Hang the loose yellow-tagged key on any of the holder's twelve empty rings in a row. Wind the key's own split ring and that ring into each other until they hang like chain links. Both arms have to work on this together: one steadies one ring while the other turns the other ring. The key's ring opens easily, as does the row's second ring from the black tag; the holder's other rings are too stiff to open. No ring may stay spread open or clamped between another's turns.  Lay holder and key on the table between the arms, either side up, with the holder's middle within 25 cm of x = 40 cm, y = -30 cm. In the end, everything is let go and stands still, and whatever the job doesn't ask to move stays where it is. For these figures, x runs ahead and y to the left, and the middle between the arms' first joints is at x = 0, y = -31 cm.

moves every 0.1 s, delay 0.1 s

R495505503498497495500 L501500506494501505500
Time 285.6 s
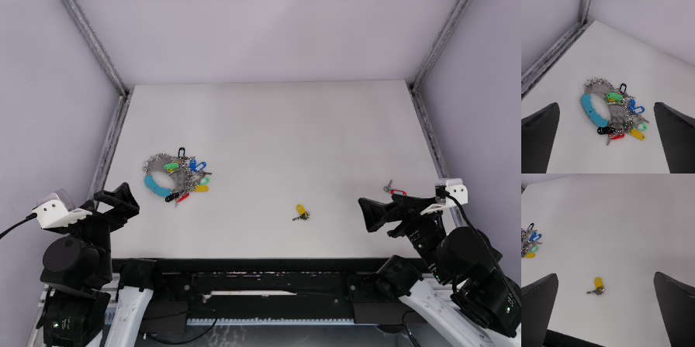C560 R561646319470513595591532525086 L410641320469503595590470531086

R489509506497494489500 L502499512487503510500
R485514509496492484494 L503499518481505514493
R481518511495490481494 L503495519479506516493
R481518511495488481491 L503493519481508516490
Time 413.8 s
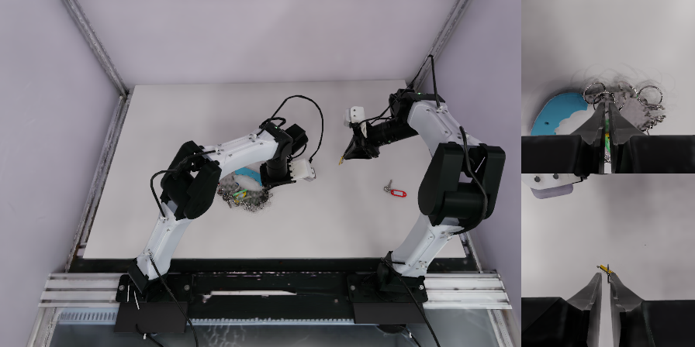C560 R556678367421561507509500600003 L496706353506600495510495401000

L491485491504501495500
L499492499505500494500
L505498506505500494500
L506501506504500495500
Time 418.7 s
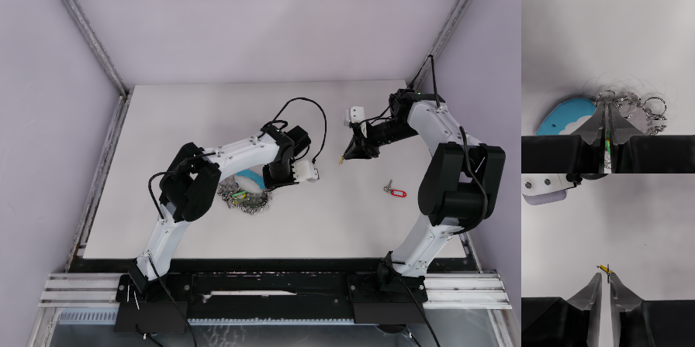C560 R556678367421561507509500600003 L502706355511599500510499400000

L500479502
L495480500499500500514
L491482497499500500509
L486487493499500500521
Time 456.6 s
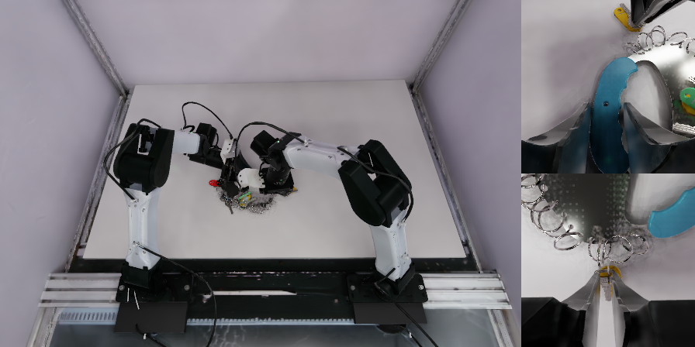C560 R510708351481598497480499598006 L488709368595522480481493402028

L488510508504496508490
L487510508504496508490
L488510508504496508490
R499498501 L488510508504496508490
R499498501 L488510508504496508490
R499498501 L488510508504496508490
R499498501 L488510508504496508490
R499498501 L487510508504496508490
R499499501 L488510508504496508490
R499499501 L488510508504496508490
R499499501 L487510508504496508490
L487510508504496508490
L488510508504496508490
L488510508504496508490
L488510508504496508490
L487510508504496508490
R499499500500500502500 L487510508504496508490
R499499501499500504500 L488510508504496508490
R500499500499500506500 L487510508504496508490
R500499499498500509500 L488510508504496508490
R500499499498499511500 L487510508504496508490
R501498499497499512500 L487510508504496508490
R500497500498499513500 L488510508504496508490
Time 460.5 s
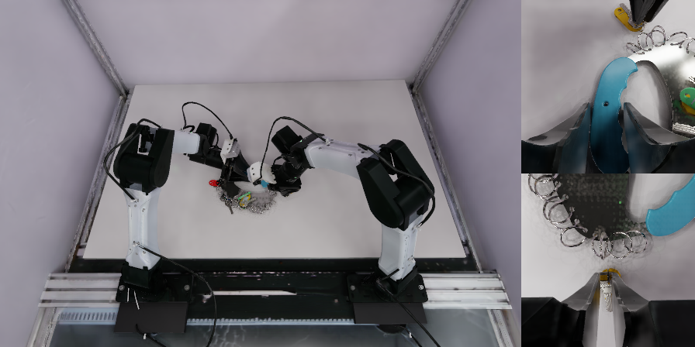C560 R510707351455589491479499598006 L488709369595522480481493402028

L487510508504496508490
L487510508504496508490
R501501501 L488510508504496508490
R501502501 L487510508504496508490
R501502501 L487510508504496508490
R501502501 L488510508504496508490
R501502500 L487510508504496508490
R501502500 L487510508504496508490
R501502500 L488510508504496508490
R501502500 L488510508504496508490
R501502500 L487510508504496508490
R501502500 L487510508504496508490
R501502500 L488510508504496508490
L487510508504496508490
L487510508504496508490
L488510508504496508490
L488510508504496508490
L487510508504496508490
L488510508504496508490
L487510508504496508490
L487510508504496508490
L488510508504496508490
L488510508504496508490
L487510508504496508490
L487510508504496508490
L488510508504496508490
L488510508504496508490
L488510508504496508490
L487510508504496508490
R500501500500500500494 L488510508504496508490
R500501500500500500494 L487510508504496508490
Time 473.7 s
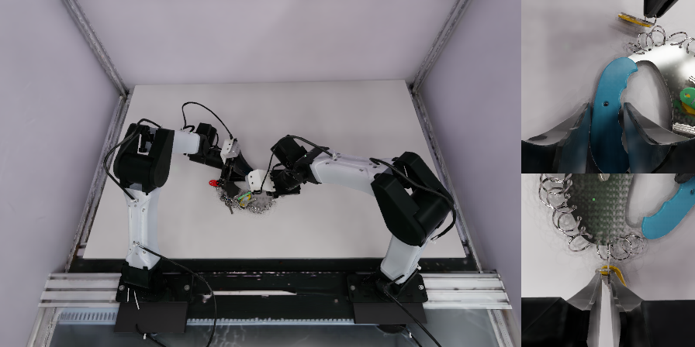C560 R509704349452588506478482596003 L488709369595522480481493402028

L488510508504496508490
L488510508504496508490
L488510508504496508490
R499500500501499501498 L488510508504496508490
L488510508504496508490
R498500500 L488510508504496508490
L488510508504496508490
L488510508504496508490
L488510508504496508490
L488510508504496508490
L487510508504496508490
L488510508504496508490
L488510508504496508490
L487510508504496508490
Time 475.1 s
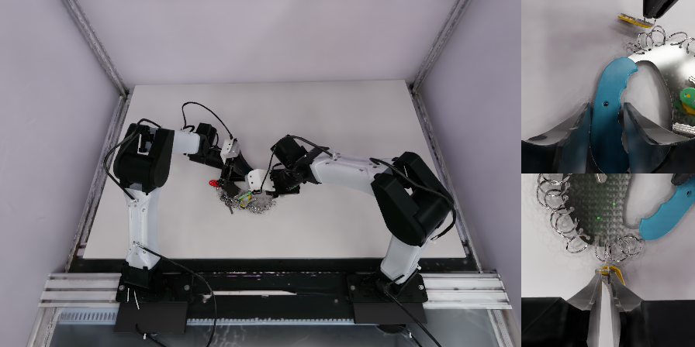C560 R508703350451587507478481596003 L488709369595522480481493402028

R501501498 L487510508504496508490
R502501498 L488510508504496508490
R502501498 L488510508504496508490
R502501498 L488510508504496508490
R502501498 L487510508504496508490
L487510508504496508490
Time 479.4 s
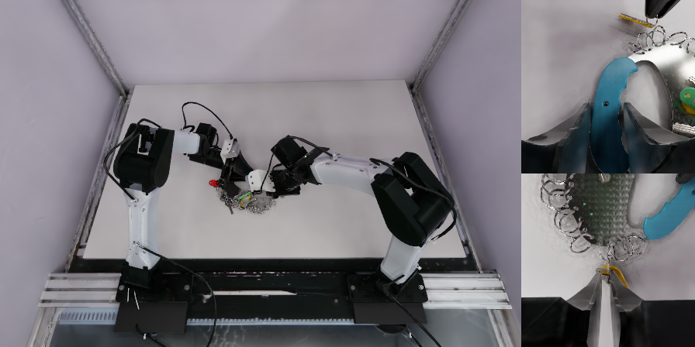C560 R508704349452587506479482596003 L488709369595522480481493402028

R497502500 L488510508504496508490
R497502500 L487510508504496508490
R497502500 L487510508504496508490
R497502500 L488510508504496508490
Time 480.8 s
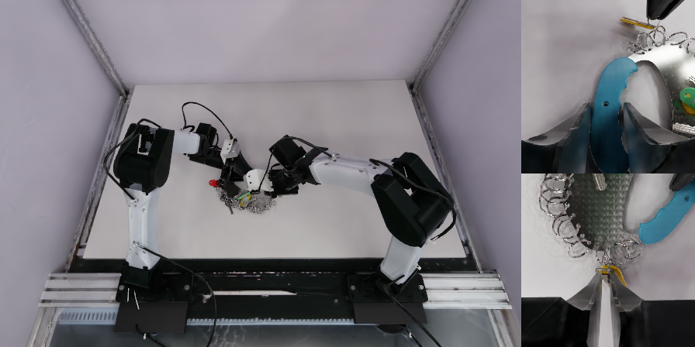C560 R507703349451587507479481596003 L488709369595522480481493402028

R502503499 L488510508504496508490
R502502499 L488510508504496508490
R501502499 L488510508504496508490
L488510508504496508490
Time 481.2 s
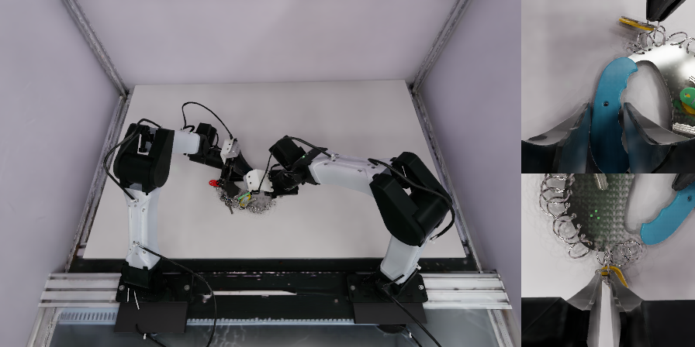C560 R507704349451587506479482596003 L488709369595522480481493402028

L488510508504496508490
L487510508504496508490
L487510508504496508490
L488510508504496508490
R503500500 L488510508504496508490
R505499500 L488510508504496508490
R507499500 L488510508504496508490
R508499499 L488510508504496508490
R508499497 L488510508504496508490
R509500495 L487510508504496508490
R508500492 L488510508504496508490
R506498491 L488510508504496508490
R503497491 L487510508504496508490
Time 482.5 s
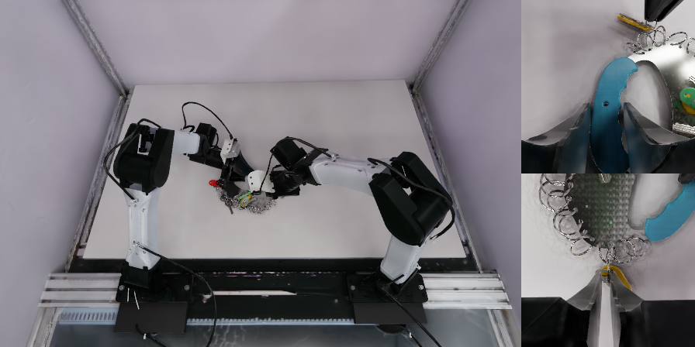C560 R509705348453588506480483596003 L488709369595523480481493402028

R499493495 L487510508504496508490
R497491497 L488510508504496508490
R495490497 L488510508504496508490
R495490499 L488510508504496508490
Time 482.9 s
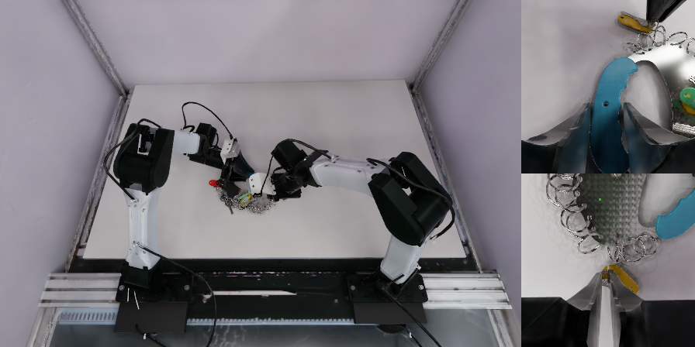C560 R509706347453588505479484597003 L488709369595523480481493402028

R495490500 L488510508504496508490
R496490503 L487510508504496508490
R496490504 L488510508504496508490
R496489504 L488510508504496508490
R495489505 L488510508504496508490
R495489506 L488510508504496508490
R495489507 L488510508504496508490
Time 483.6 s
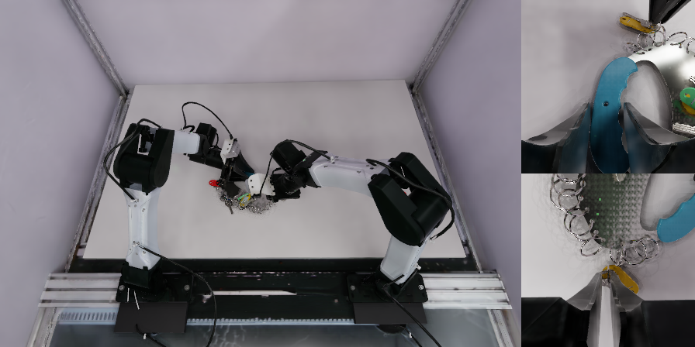C560 R509706347453588505479484597003 L488709369595523480481493402028

R496490506 L487510508504496508490
R497491505 L487510508504496508490
R498492504 L488510508504496508490
R497492504 L488510508504496508490
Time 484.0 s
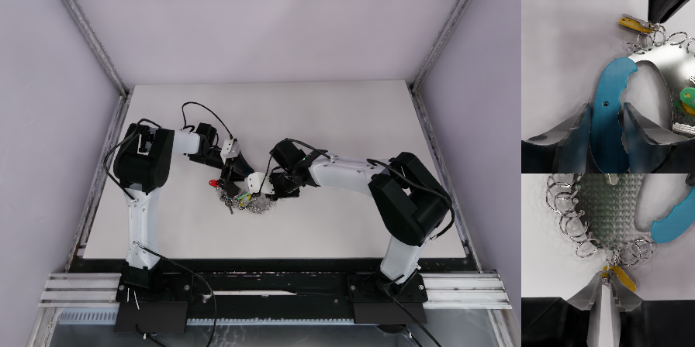C560 R508705347453588505479483596003 L488709369595523480481493402028

R497492504 L488510508504496508490
R498493503 L487510508504496508490
R498495503 L488510508504496508490
R498496503 L488510508504496508490
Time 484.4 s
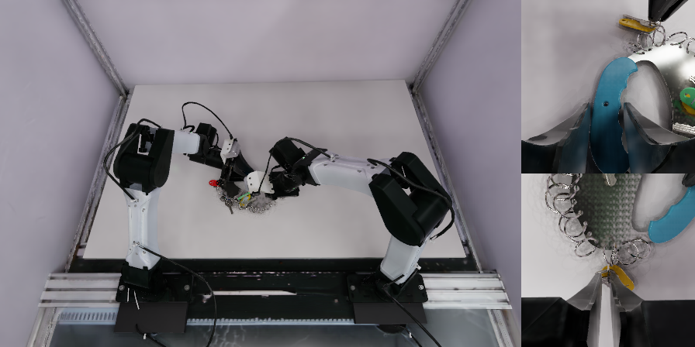C560 R508705348453588505479483596003 L488709369595523480481493402028

R498496502 L488510508504496508490
R498497502 L487510508504496508490
R498497502 L488510508504496508490
R498497502 L488510508504496508490
R498497502 L488510508504496508490
R498497502 L488510508504496508490
R498497502 L488510508504496508490
R498497502 L488510508504496508490
R498497502 L487510508504496508490
R498497502 L488510508504496508490
R498497502 L488510508504496508490
R498497502 L488510508504496508490
R498497502 L488510508504496508490
R498497501 L488510508504496508490
R498498501 L488510508504496508490
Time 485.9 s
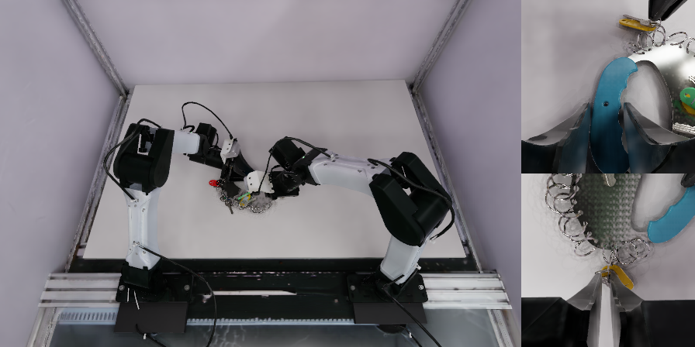C560 R508704348452588505479483596003 L488709369595523480481493402028

L488510508504496508490
R504505496498500498498 L488510508504496508490
R505507494497500497498 L488510508504496508490
R505506494497500497498 L488510508504496508490
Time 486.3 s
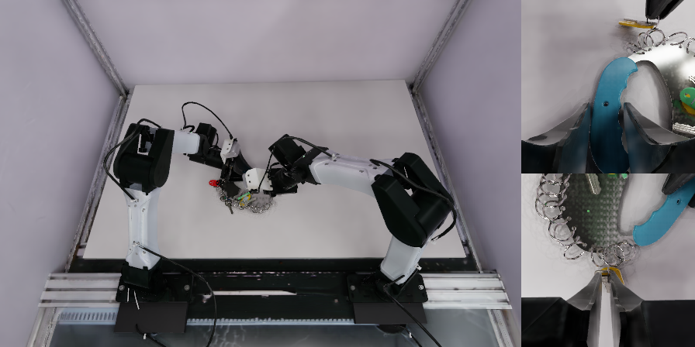C560 R506702350450586508479479596003 L488709369595523480481493402028

R505506494497500497498 L488510508504496508490
R506506495497500497498 L488510508504496508490
R505506495497500498498 L488510508504496508490
R504505496 L488510508504496508490
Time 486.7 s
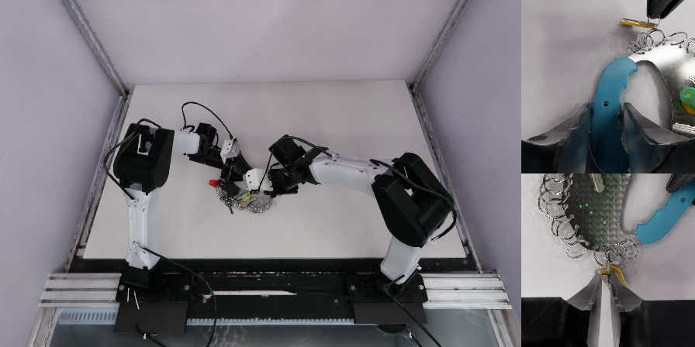C560 R507702349451587507479480596003 L488709369595523480481493402028

R502504497 L488510508504496508490
R501504498 L488510508504496508490
R501504498 L488510508504496508490
R500504499 L488510508504496508490
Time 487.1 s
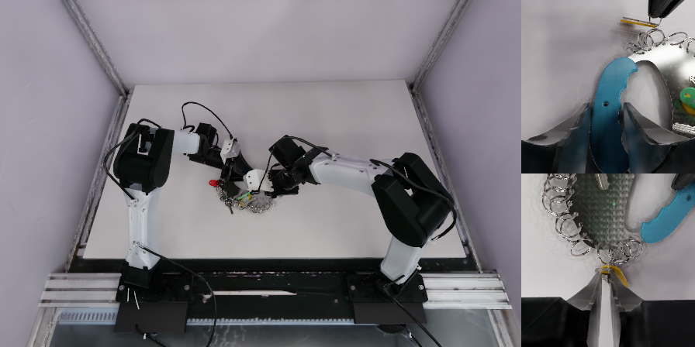C560 R507703349452587506479481596003 L488709369595523480481493402028

R500503499 L488510508504496508490
R502502499 L491506505502498504490
R503500500 L494503502499500501490
R505499501498499502498 L496501501499500501514
R507498502498498505498 L496501501500500502511
R506498502497497508498 L495499501501499502513
R505498500497496510498 L495496501
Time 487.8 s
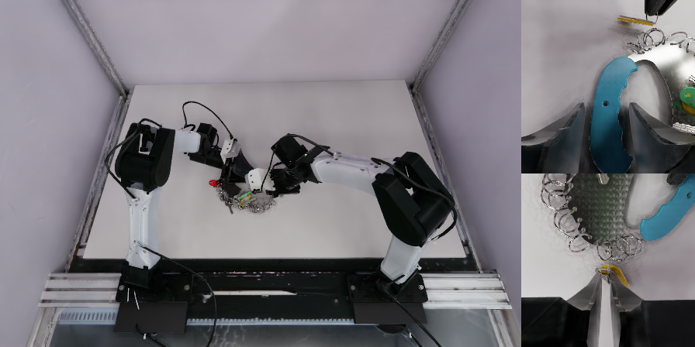C560 R508703349450587505478482596003 L488709369595522479480493402039

R502497498497495512498 L495487502
R499495499498494513498 L495477502
R497493500498494514498 L495466501500498502496
R496492501499494514498 L495454501
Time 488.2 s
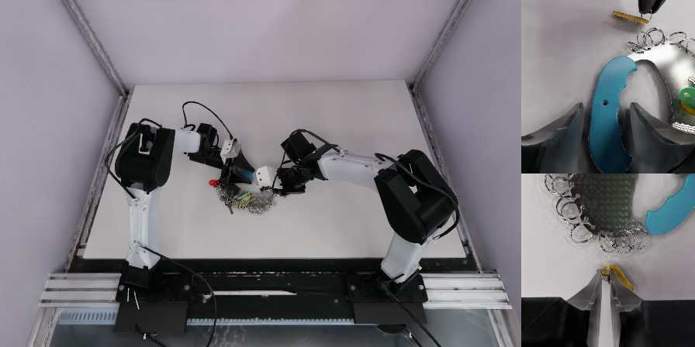C560 R511704349444583499477485596003 L488709368595522478480492402040

R497492500499494514498 L498453501502494502495
R497493499499494514498 L501455500504491501500
R498494499498494514498 L503463497505488501500
R498494499498494514498 L507470500506486501500
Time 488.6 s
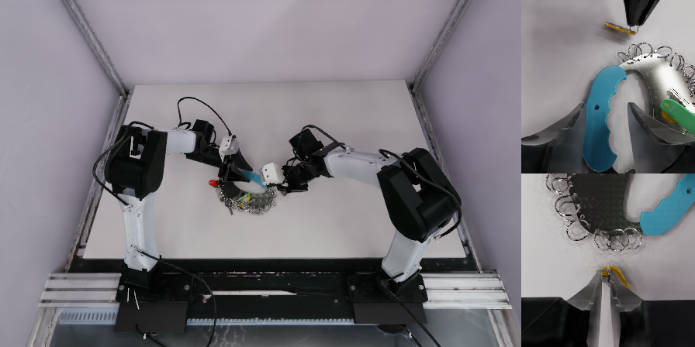C560 R511703350436577495475485596003 L486702365595525482484489402035

R498495499498494514498 L510473504507486501500
R498497497497494514498 L511472508508485501500
R498499496497494514498 L510469510509484500500
R499501496496494513498 L510468509510484500500
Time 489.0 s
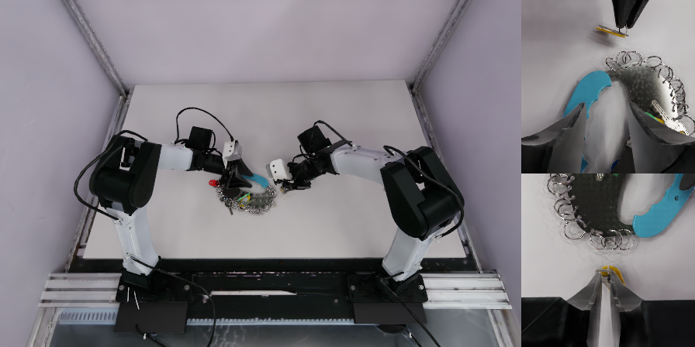C560 R511702352428569492473483595003 L488701361595530491495487401035

R499502496496494513498 L509469508510483499494
R499501496496494513498 L509469508510483499494
R499500496496494513498 L509471507509483499495
R499499496496494514498 L509470507510483499500
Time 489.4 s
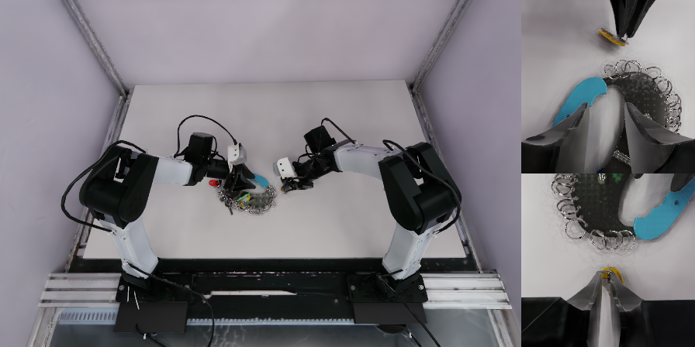C560 R512702352422561487471483594003 L490700358594534503507490401030

R499499496496494514498 L508471507510483499500
R499498496496493514498 L508471506510483498500
R498497496496493514498 L507472507510482498500
R498495497496494514498 L507473507510482497500
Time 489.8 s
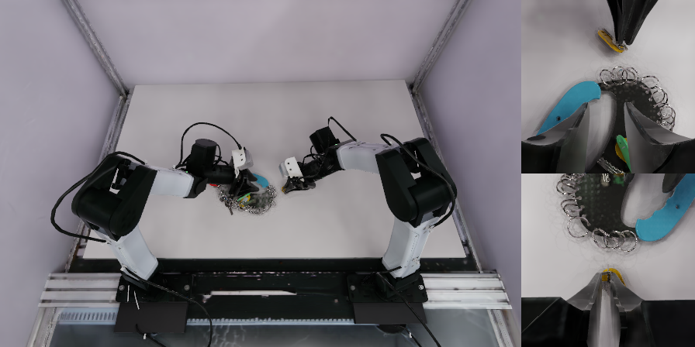C560 R513704351417552481468483593003 L492699355591538516520493402029

R497492498497495511498 L507474506510482497495
R497491499498497509498 L507473507510481497495
R496491499498498506498 L507473507510481496495
R497492499498499505498 L507472508511481496500
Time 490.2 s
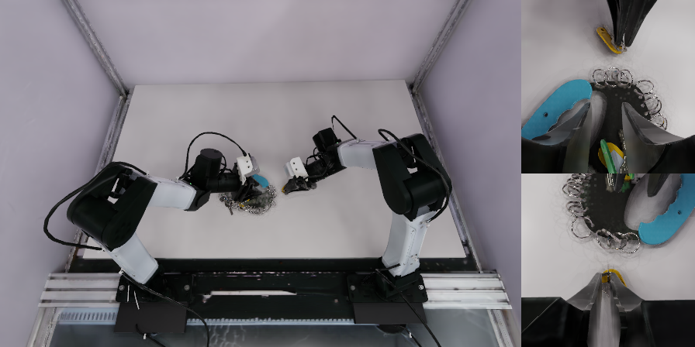C560 R513704352414546477466481592003 L494700352586542527531496405024

R497494499498499504498 L506473508511481495500
R498494500498499504498 L506473508511481495500
R498495500498500503498 L506473508511480494500
R499497499 L506472508511480494500
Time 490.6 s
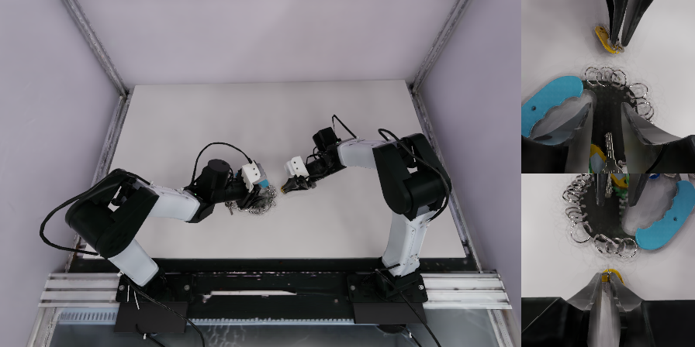C560 R512703352413544477465480592003 L495702349581546537541501409023

R500499498 L506472508511480493495
L506472508511480493495
L506472509511480492495
L506473508510479491500
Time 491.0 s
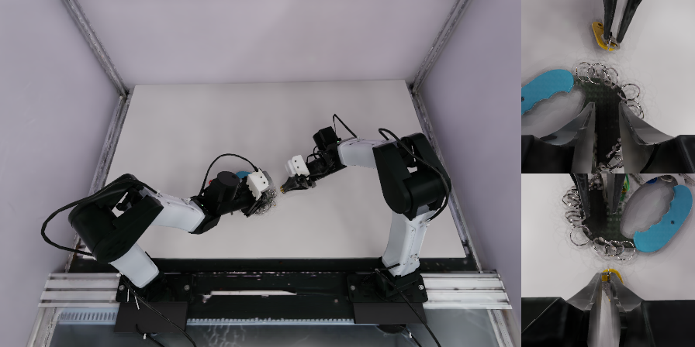C560 R512702352413542476466480592003 L497704346574548547551507414019

L505475512509483490500
L503478515508486490500
L502481517507489489500
L503484515506492490500
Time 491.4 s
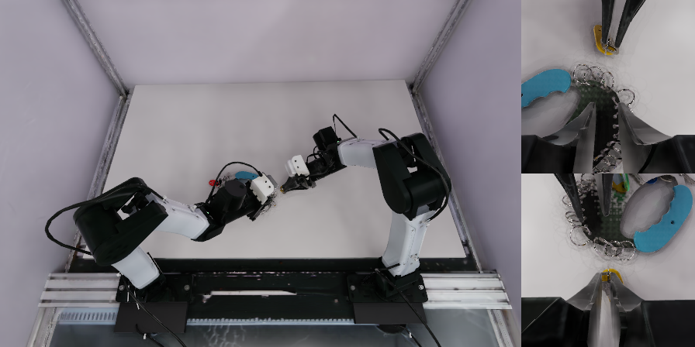C560 R512702352413542476466481592003 L498704346569547556558511419018

R501501498 L505482513506493489500
R501501498 L505480512506494489500
R501501498 L506479512506495489500
L506478511506495489500
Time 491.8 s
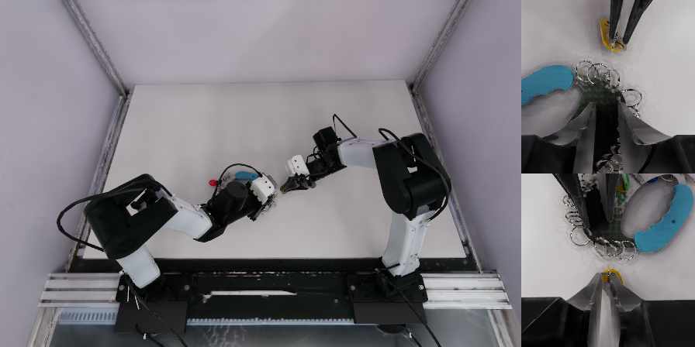C560 R512702352413542476466482592003 L498706347567547558560511421018

L505476510506496489500
L505477509505496490500
L504477509505496490500
L504477509505496490500
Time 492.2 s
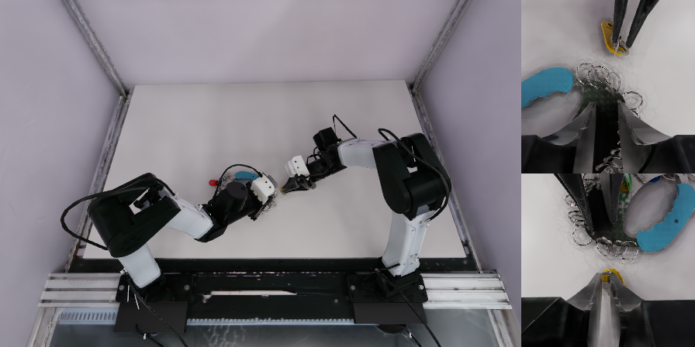C560 R512703351413542476466482592003 L498706347567546558560511421018

L504478508505496491500
L503480507504497492500
L503483506504498494500
L502486505503499496500
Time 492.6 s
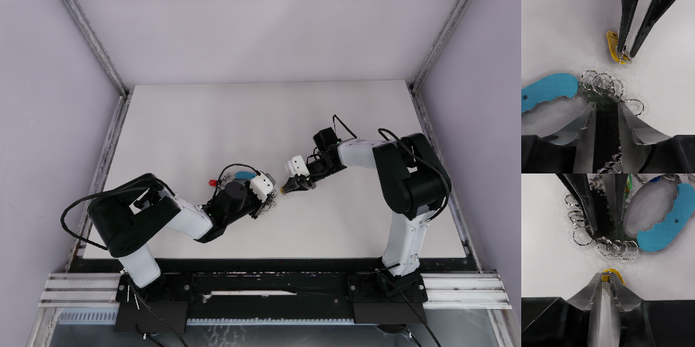C560 R512703351413542476466482592003 L499704348568541561563510423018

L501489504502499497500
L500495502
hold
L500502499
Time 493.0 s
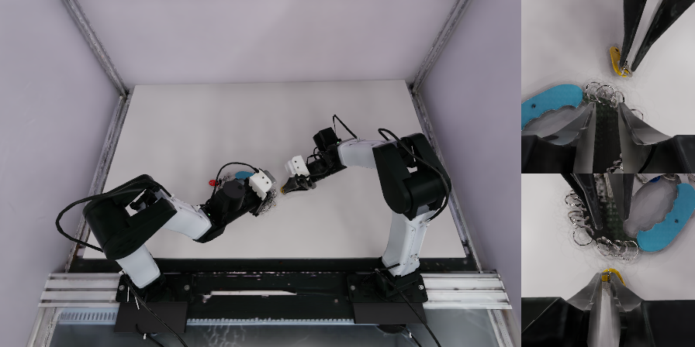C560 R512703351413542476466482592003 L500700349569537562564509424018

L499503499
L499503500
L499503500
L499503499
L500503499
L500503499
L499502499
L500503499
L499503500
L499502500
L499502500
L500502499
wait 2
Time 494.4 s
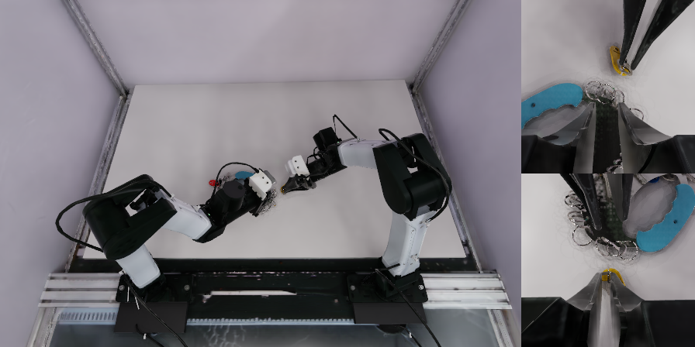C560 R512702351413542476466482592003 L500701349569537562564509424018

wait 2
L504504499501501499500
L507507498502502499500
L508508498502502499500
L507508499502503498500
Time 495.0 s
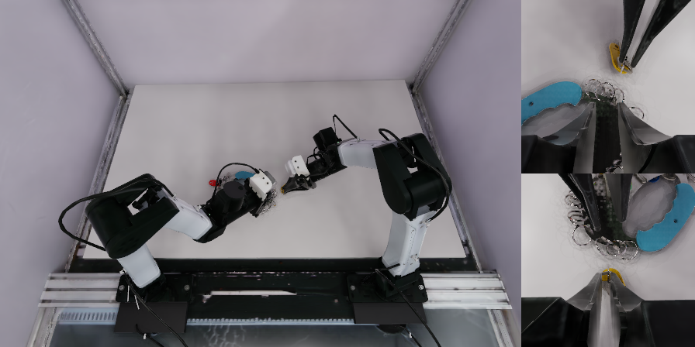C560 R512703351413543476466482592003 L500703349568538562564509424018

L507504500504504496500
L507500500504504495500
L506501500504504495495
L505501500504505495495
